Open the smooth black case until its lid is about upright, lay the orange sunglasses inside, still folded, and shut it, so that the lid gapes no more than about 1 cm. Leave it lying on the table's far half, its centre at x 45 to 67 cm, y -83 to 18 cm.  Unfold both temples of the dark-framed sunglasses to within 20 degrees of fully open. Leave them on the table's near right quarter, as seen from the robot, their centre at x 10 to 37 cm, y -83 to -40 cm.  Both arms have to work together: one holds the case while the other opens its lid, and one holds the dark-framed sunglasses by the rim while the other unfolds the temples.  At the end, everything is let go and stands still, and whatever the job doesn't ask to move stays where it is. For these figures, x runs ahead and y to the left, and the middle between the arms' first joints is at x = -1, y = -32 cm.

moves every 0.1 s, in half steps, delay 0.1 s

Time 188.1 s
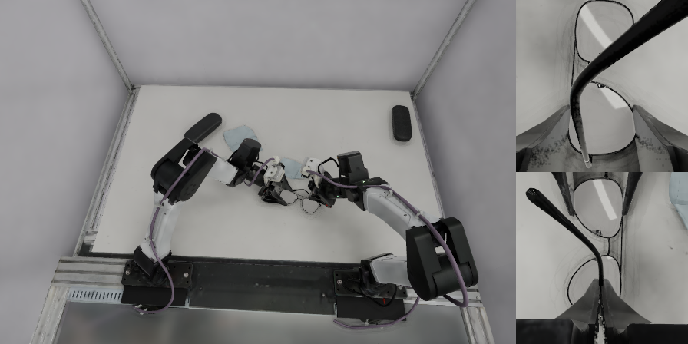C560 R533724356430565530539500592002 L520736360589522460459500409049

R524492488517504542498 L499508502
R523494489517502542498 L496508505
R524496490518502543498 L497508508499496504490
R523498489515502541498 L497510508499496504490
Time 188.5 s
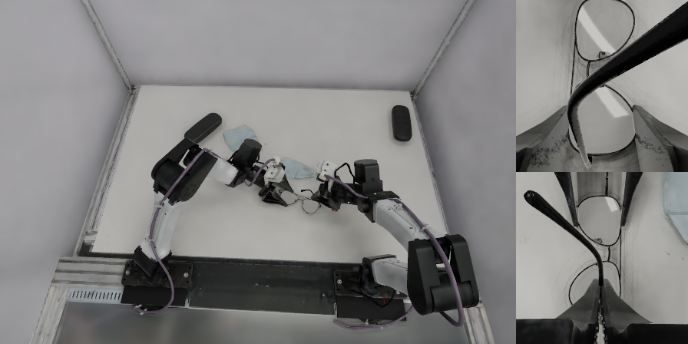C560 R535721354419547535539500592002 L521736360589522460459500409049

R523500492516502539498 L495508506499496504490
R520504492512502531498 L495510506499496504490
R520506492512504528498 L495508506499496504490
R520506492512504528498 L497508508499496504490
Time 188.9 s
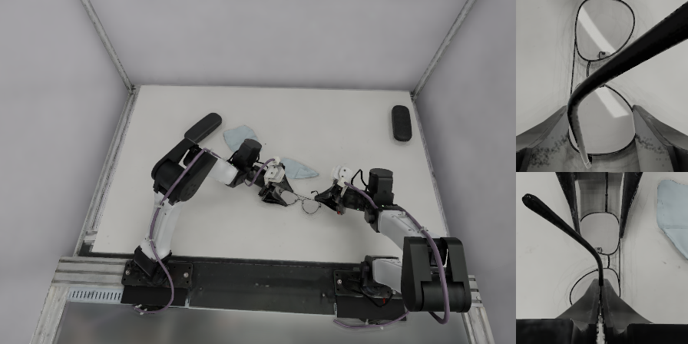C560 R537719353412529537539500592002 L521736360589522460459500409049

R522508494511504525498 L497508508499496504490
R517506497509504519498 L495510506499496504490
R511500498506502512498 L495508506499496504490
R508496499505502506498 L495510506499496504490
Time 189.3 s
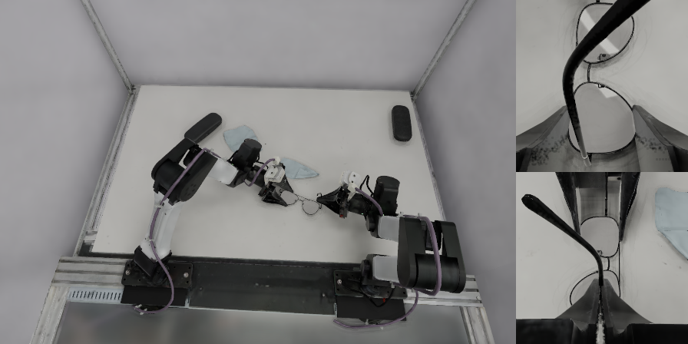C560 R539720353410517539540502592002 L521736360589522460459500409049

R507496497505502504498 L495510506499496504490
R507496497505502504498 L495510506499496504490
R507496497505502504498 L495510506499496504490
R506496499506500502498 L495510506499494504490
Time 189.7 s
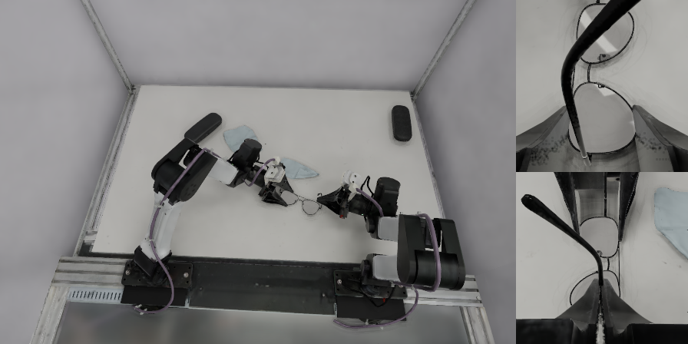C560 R539721353410516540541502591002 L521736360589522460459499409049

R504494501506500502498 L496510509499494504490
R504494501506500502498 L496510509500494503490
R504494501506500502498 L496510509500494503490
R504494501507500500498 L496510509500494503490
